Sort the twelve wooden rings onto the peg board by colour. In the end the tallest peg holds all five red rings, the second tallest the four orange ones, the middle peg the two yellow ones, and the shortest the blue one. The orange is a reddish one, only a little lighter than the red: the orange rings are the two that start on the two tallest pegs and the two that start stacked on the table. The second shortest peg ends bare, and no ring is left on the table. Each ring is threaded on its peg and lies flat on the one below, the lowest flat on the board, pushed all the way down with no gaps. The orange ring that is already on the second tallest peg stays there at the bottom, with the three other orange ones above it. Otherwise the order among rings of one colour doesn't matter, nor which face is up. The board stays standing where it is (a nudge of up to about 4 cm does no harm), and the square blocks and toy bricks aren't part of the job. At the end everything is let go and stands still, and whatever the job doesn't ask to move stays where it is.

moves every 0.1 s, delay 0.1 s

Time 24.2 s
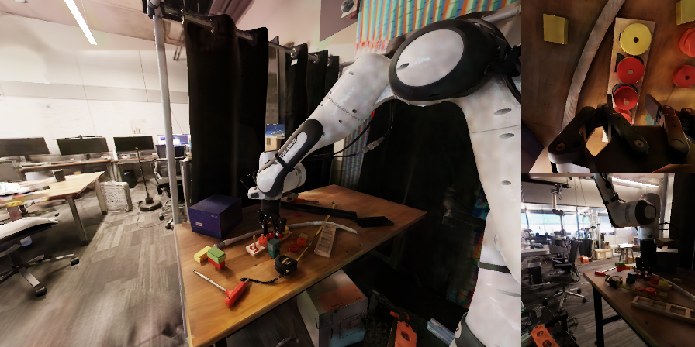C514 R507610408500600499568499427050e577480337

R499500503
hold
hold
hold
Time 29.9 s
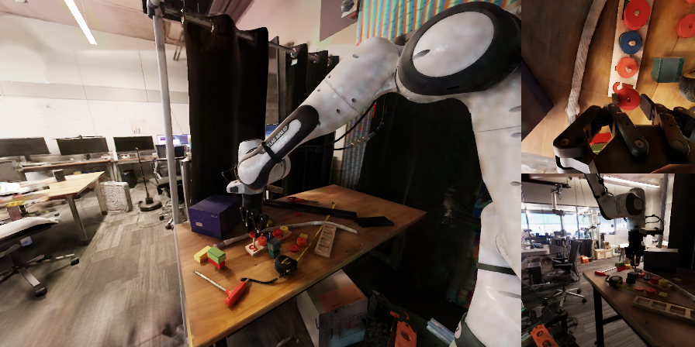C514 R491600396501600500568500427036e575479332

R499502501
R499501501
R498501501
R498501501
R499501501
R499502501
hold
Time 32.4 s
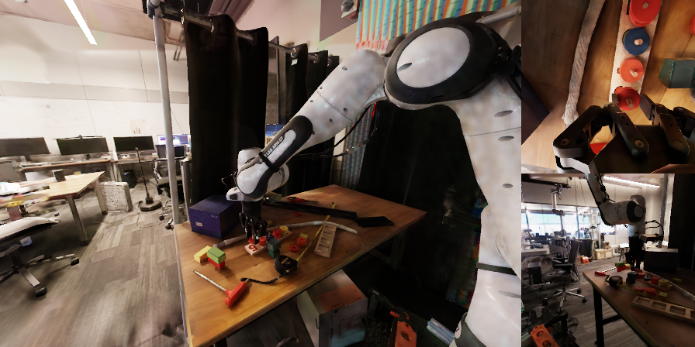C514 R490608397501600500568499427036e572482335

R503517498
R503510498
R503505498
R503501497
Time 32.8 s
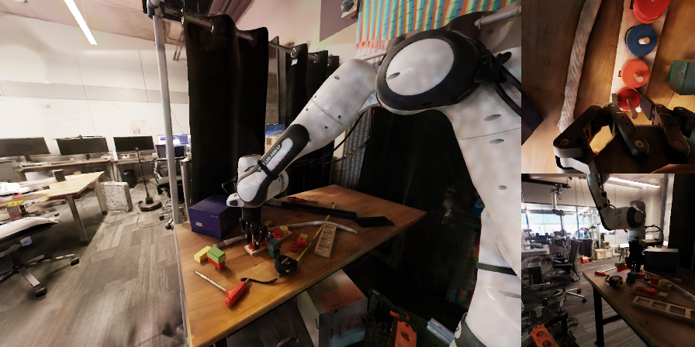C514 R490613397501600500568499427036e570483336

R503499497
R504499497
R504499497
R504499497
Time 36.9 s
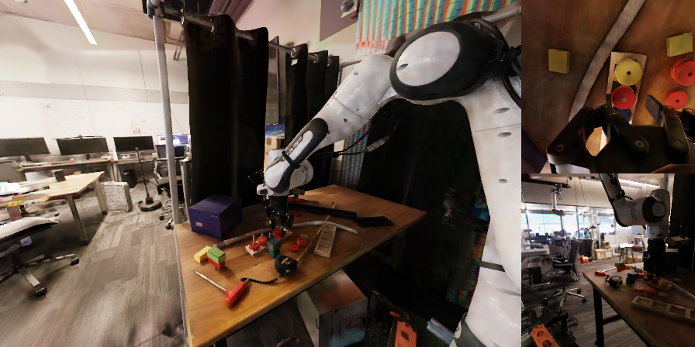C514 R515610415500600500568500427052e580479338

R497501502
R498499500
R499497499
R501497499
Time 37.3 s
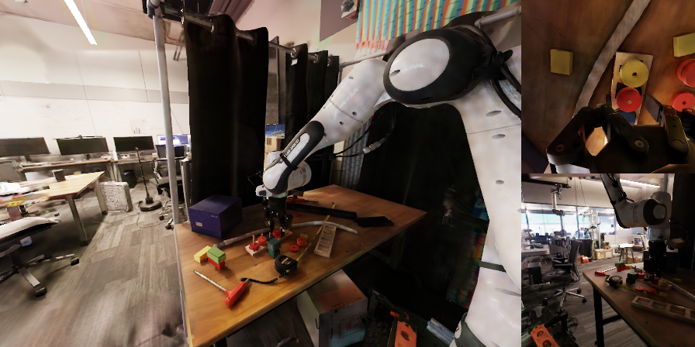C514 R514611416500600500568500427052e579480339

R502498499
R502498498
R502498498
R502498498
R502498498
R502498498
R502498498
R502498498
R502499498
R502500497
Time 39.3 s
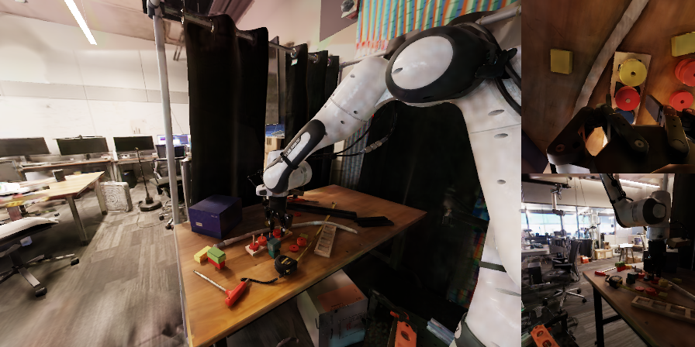C514 R514610415500600500568500427049e579480339

R500500500500500500460
R500500500500501500461
R500500500500501500464
R500500500500500500464
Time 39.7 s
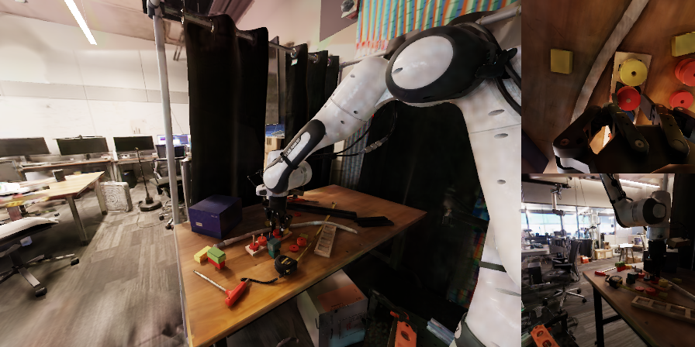C514 R514610415500600500568500427036e580480339

R500500500500500500464
hold
R502496498
R504493496
R504485496
R503479497
R494477491
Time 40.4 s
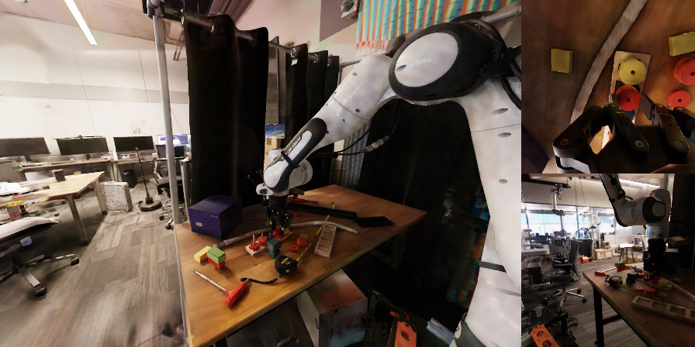C514 R515608415500600500568500427036e581479337

R486477486
R470480476
R458483469
R453485467
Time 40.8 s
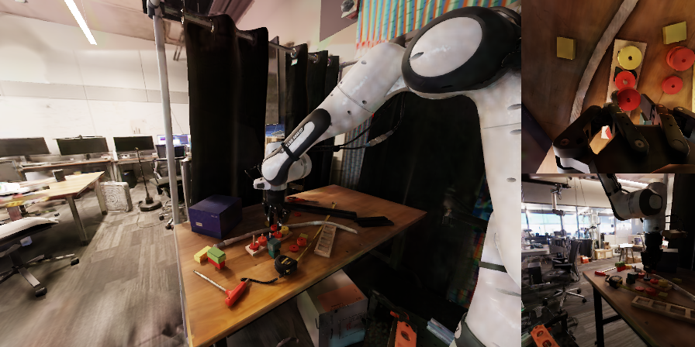C514 R509601409499600500568501427036e582477334

R452487470
R458490477
R464492483501501497490
R474499491501501497490
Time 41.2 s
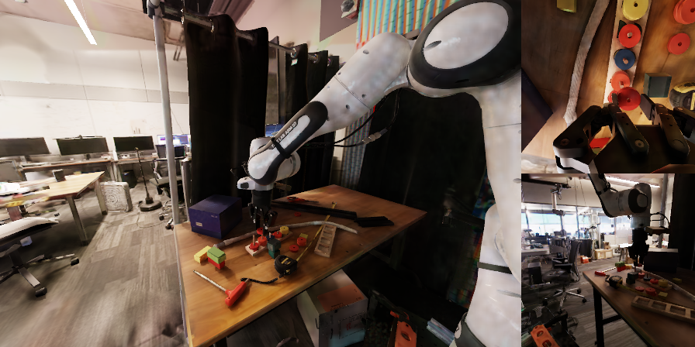C514 R495597397498600499569501427036e580477331

R480506497501501497490
R487510503501502497490
R491511507501501497490
R493509509502501498490
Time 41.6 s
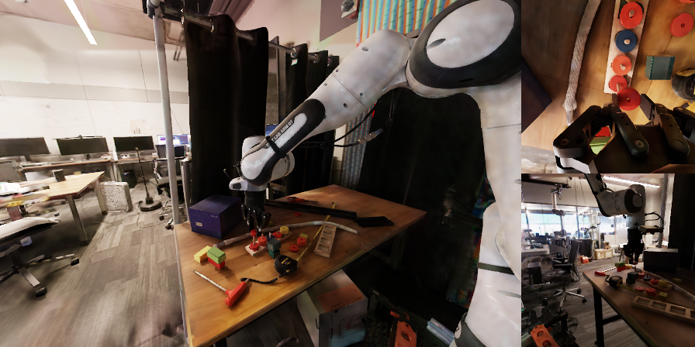C514 R492597394498600498568500427036e578477330

R494507509
R494506509
R493505509
R493505509
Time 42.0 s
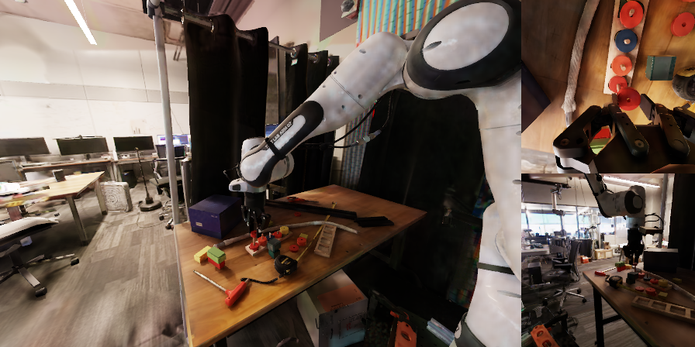C514 R492598395499600498568499427036e577478331

R493505508
R494504506
R496503503
R498501501
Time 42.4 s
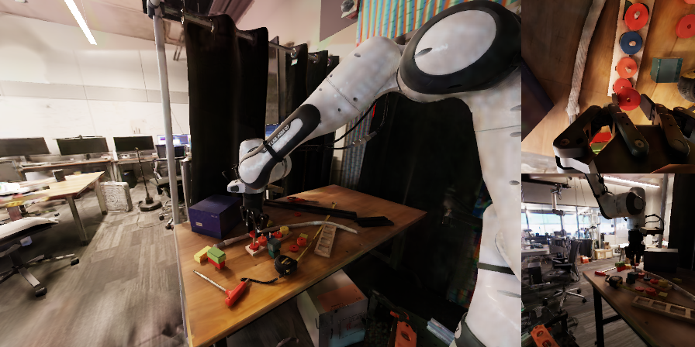C514 R491599397500600500568500427036e576478332

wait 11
R502499499
R502500499
R502500499
R502500499
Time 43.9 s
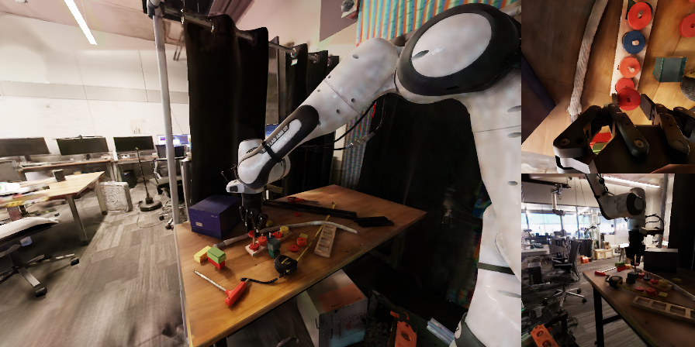C514 R490599397500600500568500427036e576479332

hold
hold
hold
hold
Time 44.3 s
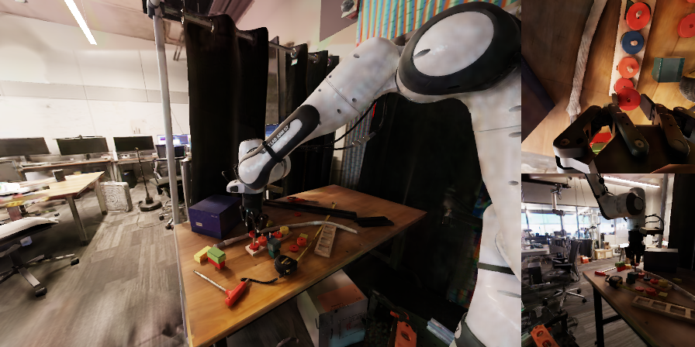C514 R490599397500600500568500427036e576479332

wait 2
R500501500
hold
R500502500
R500502500
R500502500
R500502500
R499502500
R499502500
R499502501
R499502501
R499502501
R499502501
R499503501
R499503501
R499503501
R499503500
R499503500
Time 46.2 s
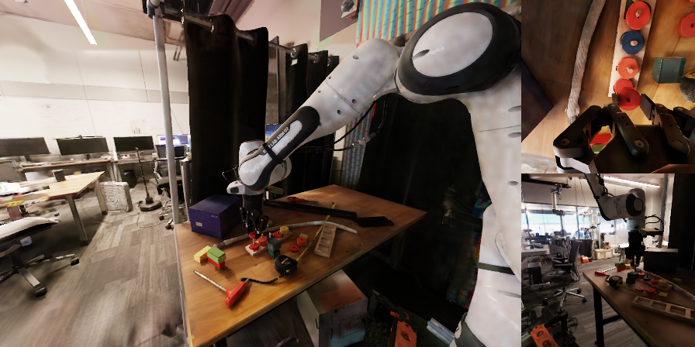C514 R491600397500600500568500427036e576479332

R499504500
R499503500
R499501500
hold
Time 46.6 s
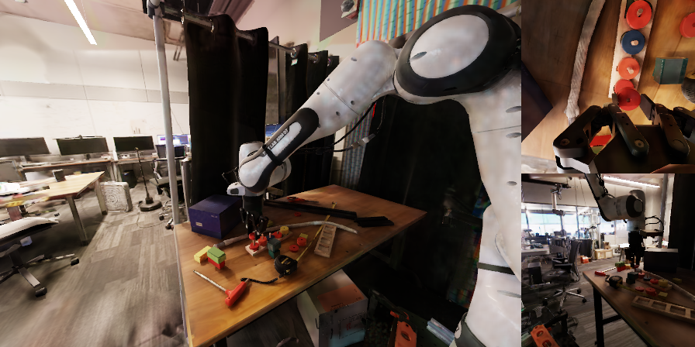C514 R491602396500600500568500427036e575479333

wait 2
R500502500
R500506500
R500512500
R500517500
R500520500
R501520500
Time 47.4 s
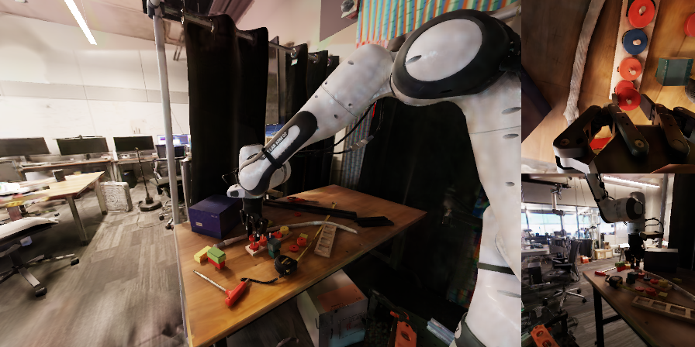C514 R490605397500600500568500427036e574480334

R501517500
R501514499
R501508499
R501504499
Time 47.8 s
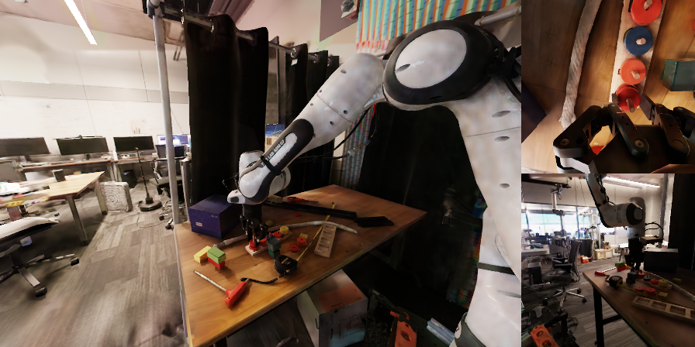C514 R490610397500600500568500426036e572482335

hold
hold
hold
R501500499500500500516
R501500499500500499516
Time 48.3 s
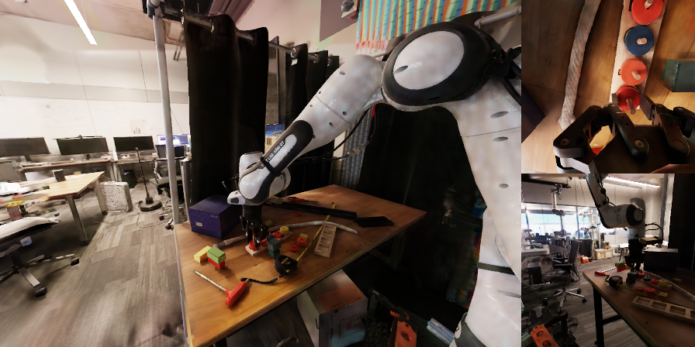C514 R490610397500600500568500426036e572482335

R501500499500500499516
R501499500500500499510
R503492498
R504485497
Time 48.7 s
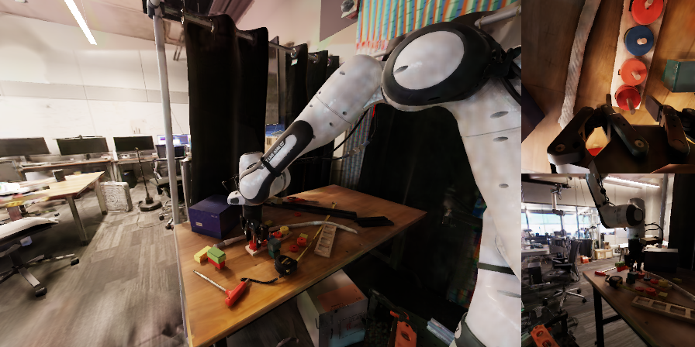C514 R490610397500600500568500427052e572482335

R511474502
R519465507
R537469519499501499500
R552477530
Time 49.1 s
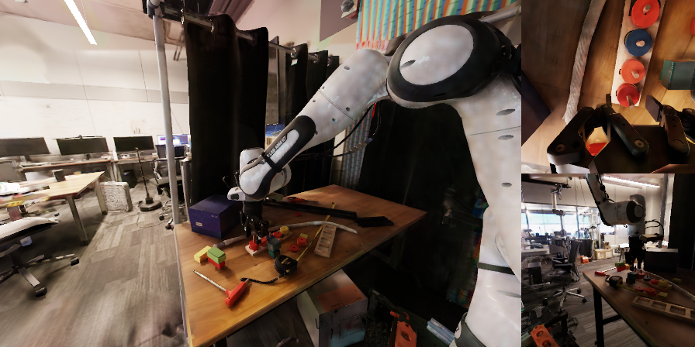C514 R492604399499600501567502426052e575480334

R560487535
R561493534498500498500
R552501527
R543506521
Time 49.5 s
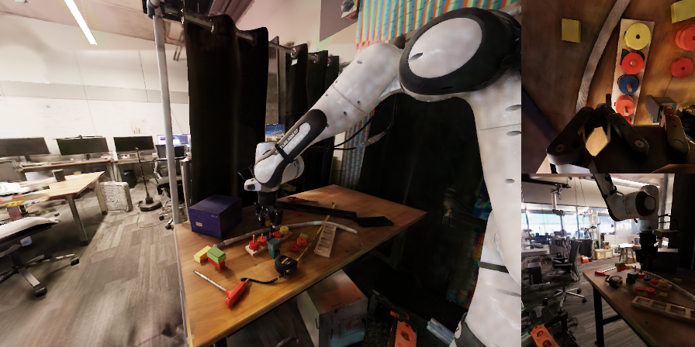C514 R508602411500600502566501425052e580478335

R528513511
R517517506
R507519502
R502519502
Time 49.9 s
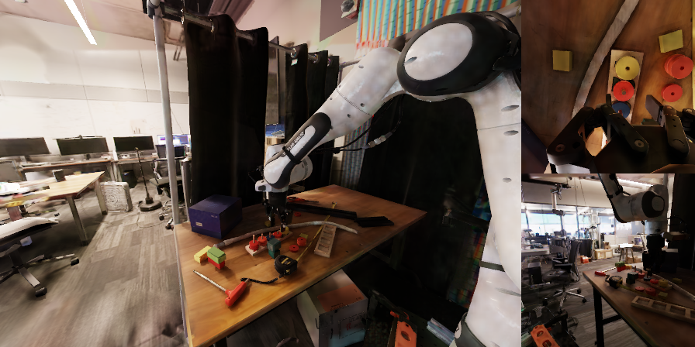C514 R515606414502600501566499425052e582478337

R500518503
R500517503
R499512504
R499508504
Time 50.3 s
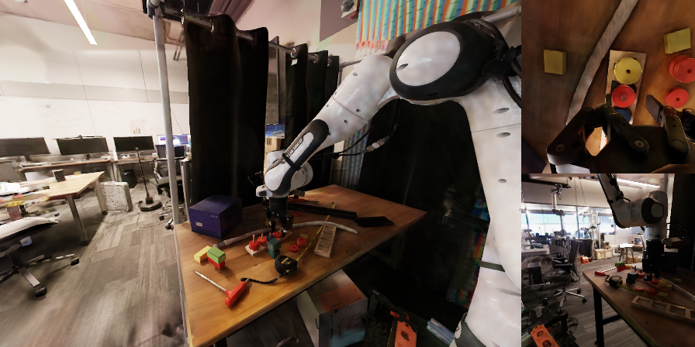C514 R516611413502600501566499425052e580479338

R498505505
R498503506
R498502506
R497501506
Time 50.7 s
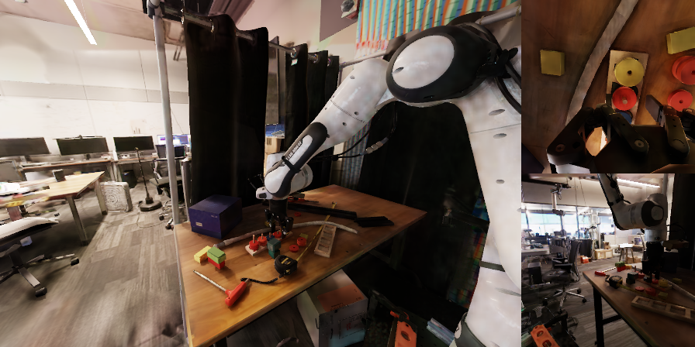C514 R515612413502600501566499425052e579480339

R497501506
R497501506
R497501506
R497501506
R498501506
R498500505
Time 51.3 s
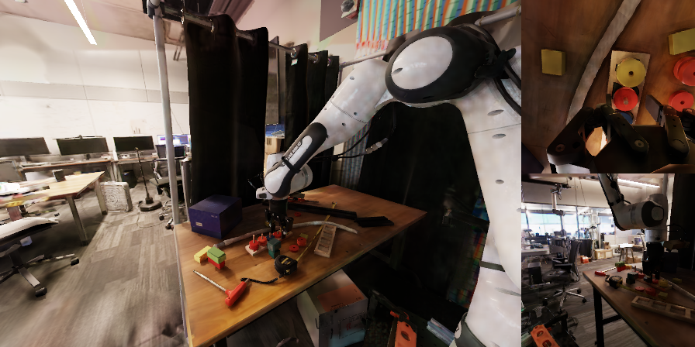C514 R515613414501600501567500426052e579480339

R499500503
hold
hold
hold
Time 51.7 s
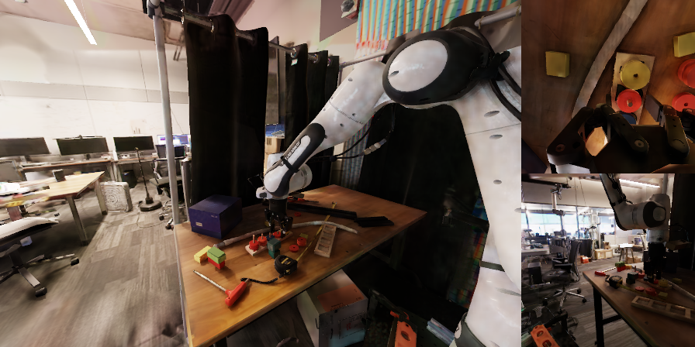C514 R515613415500600500567500426052e579481340

hold
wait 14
R500500499500501500460
R501500500500501500460
R501500500500501500460
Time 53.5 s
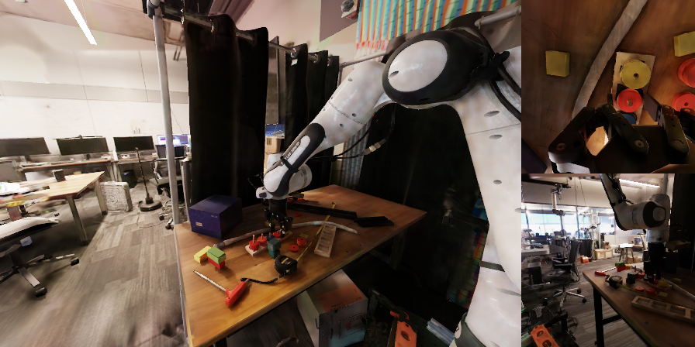C514 R515613415500600500567500426039e579481340

R501500500500501500461
R501500500500501500464
R500500500500501500464
R500500500500500500464
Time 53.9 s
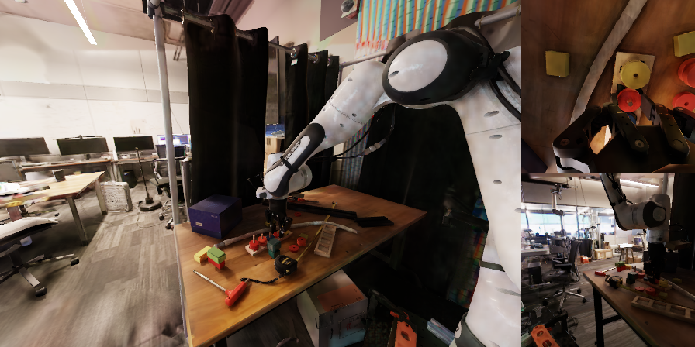C514 R515613415500600500567500425036e579480340

hold
R502497498
R503494497
R503488497
R503482497
R502477497
R502473497
R493474492
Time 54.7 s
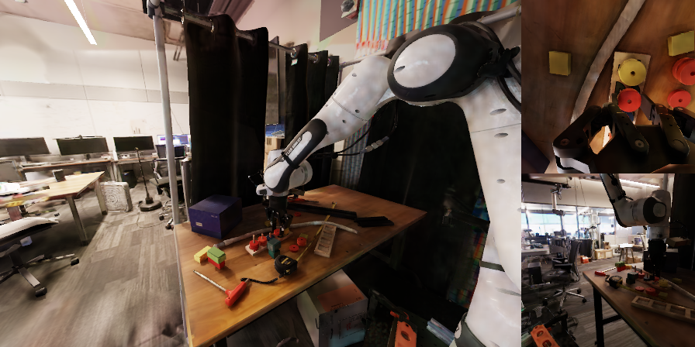C514 R515608415500600500566500425036e581479338

R485476486
R470480476
R458482469
R452484467
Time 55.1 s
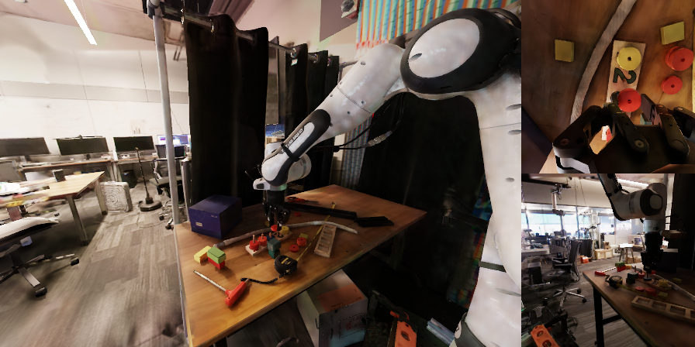C514 R509602409500600500567500426036e581477334

R451485468
R457488475
R463491480
R473498489
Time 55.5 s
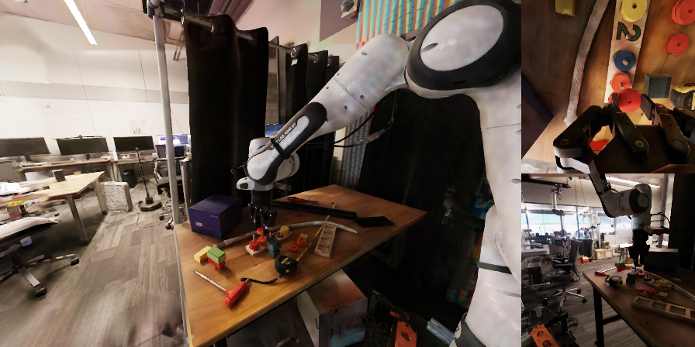C514 R495597398499600499567500426036e579477332

R480505495
R487508501
R492509505
R493508507
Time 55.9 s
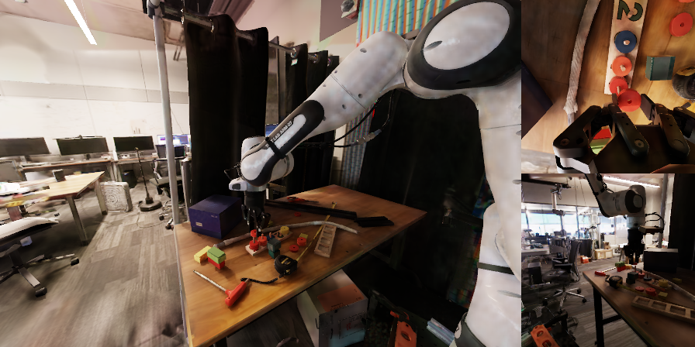C514 R492598395499600498567499425036e578477331

R494506508
R494504508
R494504508
R494503508
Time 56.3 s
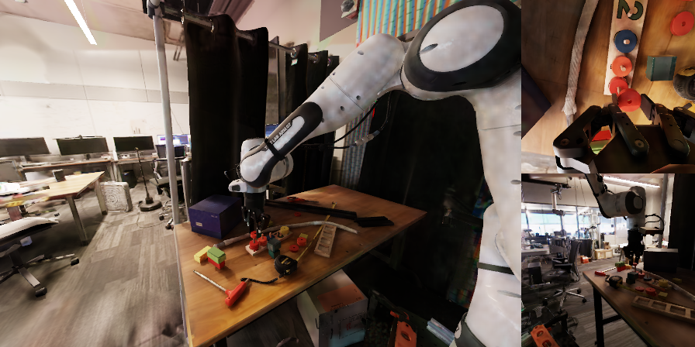C514 R492599395500600498567499425036e577478332

R494503508
R494503506
R495503505
R498502503
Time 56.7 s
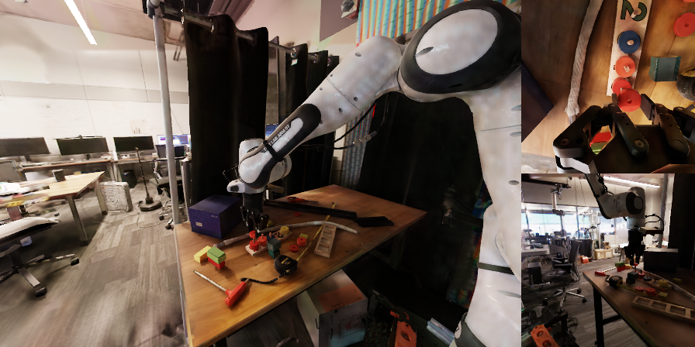C514 R491599396501600500567499425036e576478332

R499501503
hold
hold
hold
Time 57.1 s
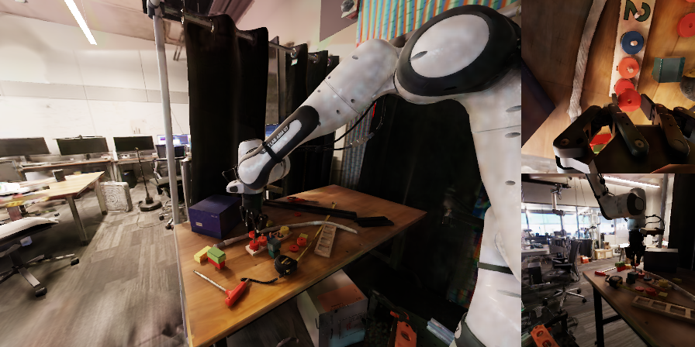C514 R490600397501600500566500425036e576479333

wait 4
R501500499
R501501500
hold
R501502500
R502502499
R502502499
R502502499
R502503499
R502503499
R502502499
R501501500
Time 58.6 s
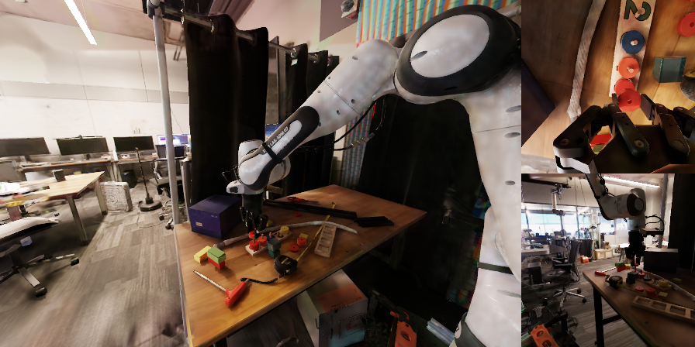C514 R490600397500600500567500425036e576479333

hold
R500500501
hold
R500501501
R500502500
R500503500
R500504500
R500503500
R500503501
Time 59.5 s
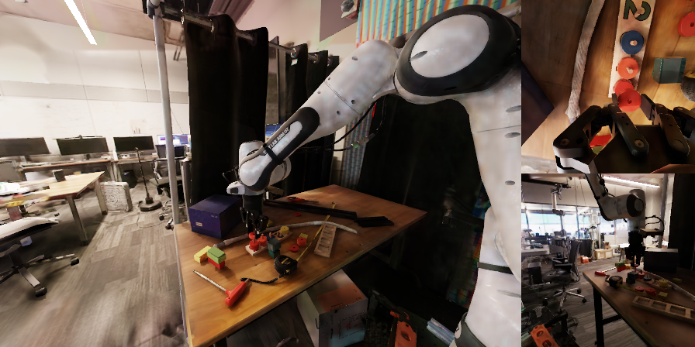C514 R491601397500600500567500425036e576479333

R500502501
R500502501
R500502501
R500502501
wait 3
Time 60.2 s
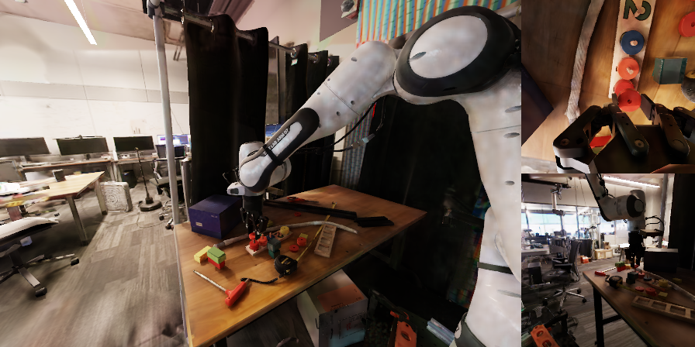C514 R491602397500600500566500425036e575479333

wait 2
R499503500
R499507500
R499512500
R499516500
R500516500
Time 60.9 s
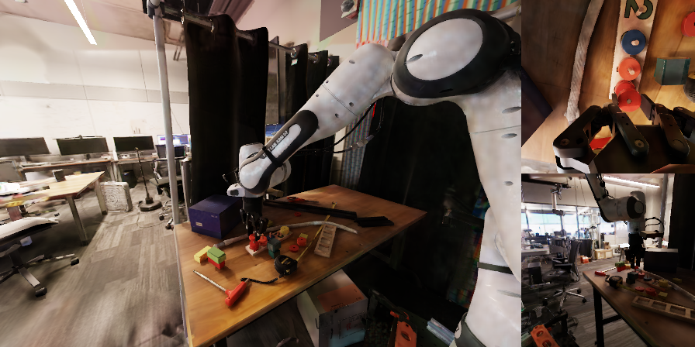C514 R490604397500600500566500425036e575480334

R500514500
R501509500
R501504500
hold
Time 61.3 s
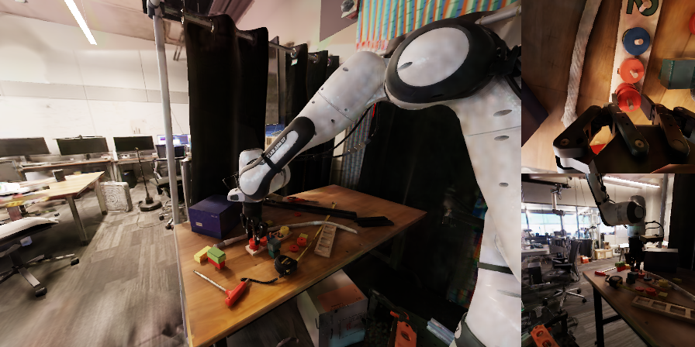C514 R490608397500600500566500425036e573481335

hold
hold
R501499500500500500516
R501499499500500500516
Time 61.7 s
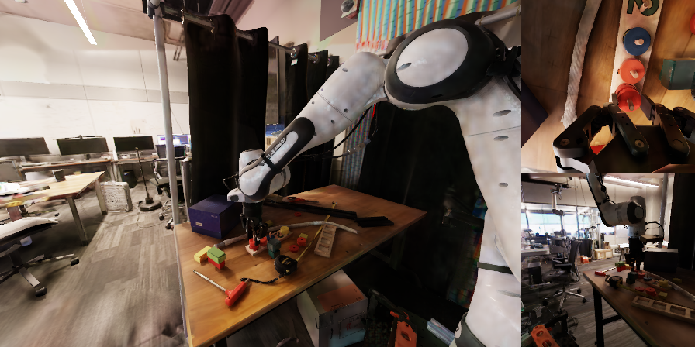C514 R490608397500600500567500425036e573481335

R501499499500500500516
R501498499500500500510
R503491498
R505484496
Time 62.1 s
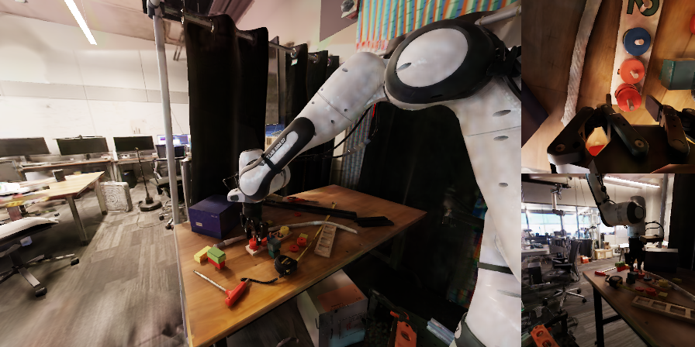C514 R490608397500600500566500425052e574481335

R514478503
R523473509
R537479517
R546486523
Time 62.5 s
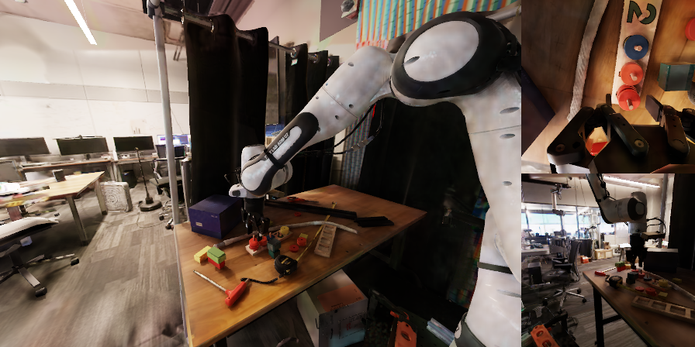C514 R493602401499600502566502425052e576479335

R546499521
R540508516497500498500
R526516507497500499500
R513520501
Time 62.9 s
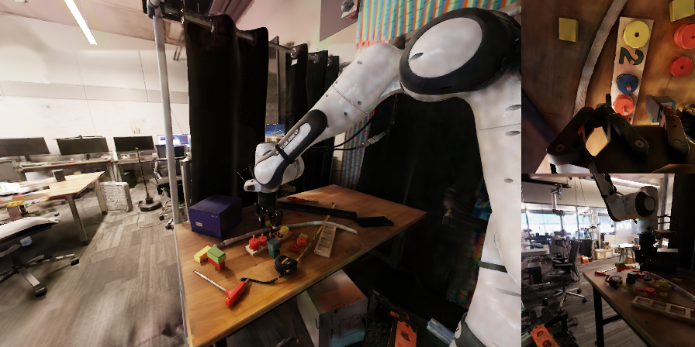C514 R507603409501600501565500424052e580478335

R503520497
R498521497
R496519498
R496518499
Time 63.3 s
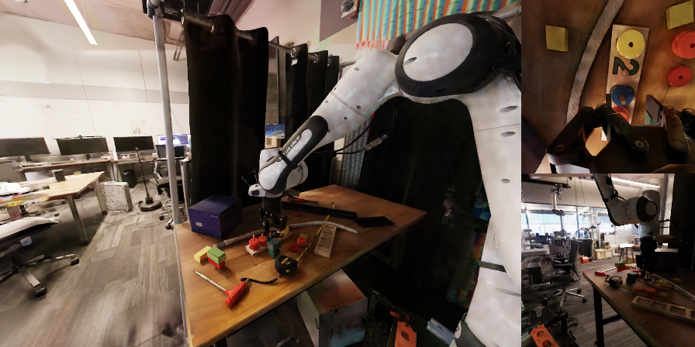C514 R509609408501600501565500424052e579479337

R495513500
R494509500
R494506501
R493504502
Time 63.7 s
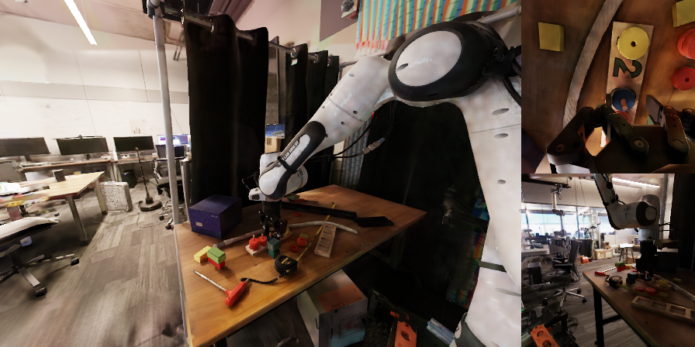C514 R509612408501600501565500424052e578480338

R493503502
R493503502
R493503502
R493503502
R493503502
R493502502
R493502502
R494501501
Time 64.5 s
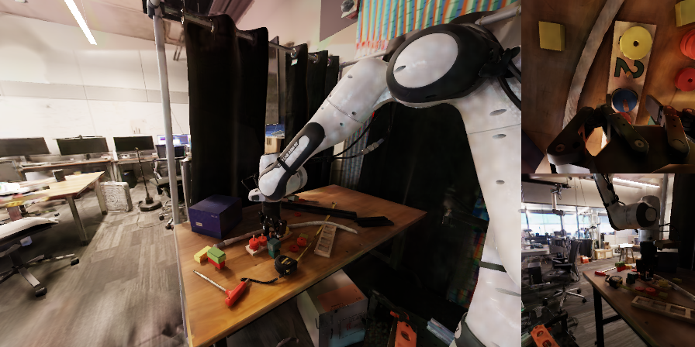C514 R508612409501600501566500425052e578480339

R496501500
R498500499
hold
R500499498
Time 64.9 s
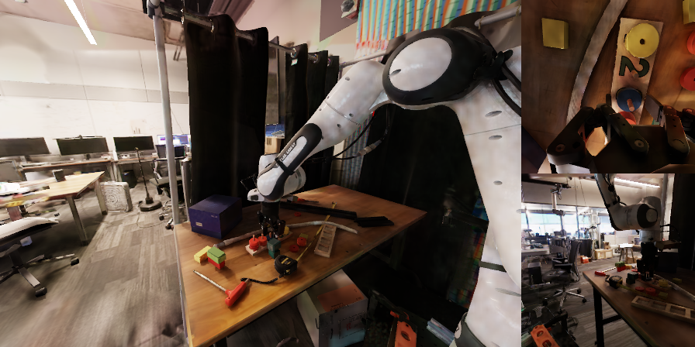C514 R507613409500600500566500425052e577481339

R501499498
R501499498
R501499498
R501499498
R501499498
R501499499
R502499499
R502499499
R501499499
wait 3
R500499500500500500460
